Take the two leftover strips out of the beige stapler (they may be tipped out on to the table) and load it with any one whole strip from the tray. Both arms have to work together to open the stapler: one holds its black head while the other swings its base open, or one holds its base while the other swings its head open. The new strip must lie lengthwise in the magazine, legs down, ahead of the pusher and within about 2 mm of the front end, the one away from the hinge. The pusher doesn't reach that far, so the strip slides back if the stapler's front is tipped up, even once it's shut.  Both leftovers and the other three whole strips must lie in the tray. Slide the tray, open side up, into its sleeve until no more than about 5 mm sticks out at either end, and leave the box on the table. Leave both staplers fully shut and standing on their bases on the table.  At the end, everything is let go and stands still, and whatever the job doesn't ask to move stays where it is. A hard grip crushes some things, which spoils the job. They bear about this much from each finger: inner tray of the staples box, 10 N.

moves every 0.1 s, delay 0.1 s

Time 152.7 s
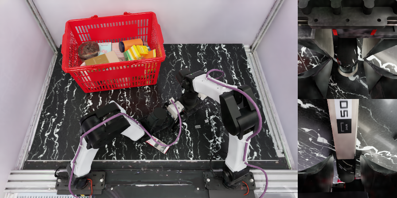C559 R536732371501600500561499420051 L534734369575536556560501420060

R520453494500508501500 L475454478495499505500
R535464487500513501500 L474471474490497510500
R545473486500517501500 L471498472485496517500
R544485485500517501500 L471523474482495522500
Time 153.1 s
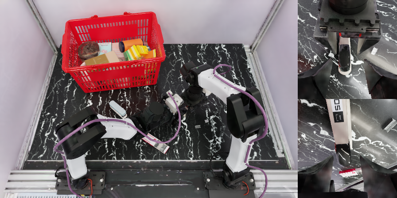C559 R540723372500600501555500416051 L532713365577531556559499420060

R545495481498518501500 L472532476480494524500
R543499482498518501500 L472527478481493523500
R540498485499517501500 L474518480483493520500
R539500488501517501500 L474513478483493519500
